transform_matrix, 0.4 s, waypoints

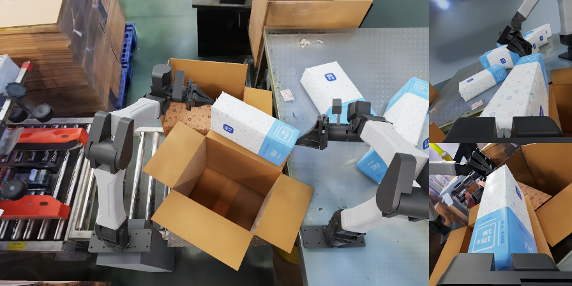R 285 -250 457, 26 91 -33, 73 -41 -55, 0. L 445 40 481, -11 -99 -6, -93 13 -35, 0. Camera -122 46 1212, 48 -1 -88, -2 -100 0
right matrix: 0.637 0.725 0.261 0.285 0.097 -0.412 0.906 -0.250 0.765 -0.552 -0.332 0.457; gripper: 0.000
left matrix: -0.353 -0.929 -0.115 0.445 -0.012 0.127 -0.992 0.040 0.936 -0.348 -0.056 0.481; gripper: 0.000

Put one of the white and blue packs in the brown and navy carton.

right matrix: 0.551 0.804 0.222 0.292 0.092 -0.323 0.942 -0.237 0.829 -0.499 -0.252 0.464
left matrix: -0.310 -0.929 -0.203 0.419 0.013 0.209 -0.978 0.023 0.951 -0.306 -0.053 0.461
